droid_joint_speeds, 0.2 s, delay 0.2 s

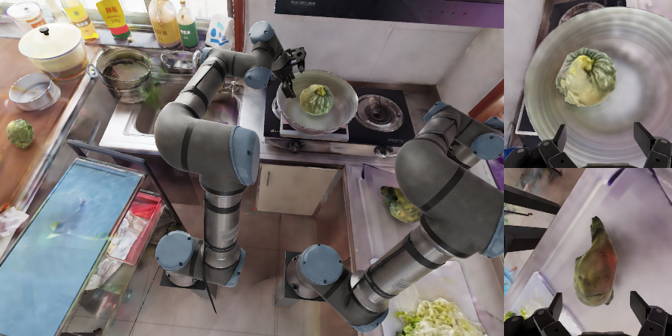R joints -130 -115 -85 -97 92 -86, 317 -641 146, -32 32 -89, 63 -63 -45, 88. L joints -98 -111 -82 -60 65 77, 661 -123 285, 20 -46 -86, -98 -7 -19, 87. Camera -188 -9 1055, 51 2 -86, 8 -100 2

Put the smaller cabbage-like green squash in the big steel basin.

[0.00, 0.01, -0.16, 0.14, 0.00, -0.01, 0.00, 0.00, 0.00, 0.00, 0.00, 0.00, 0.00, 0.00]
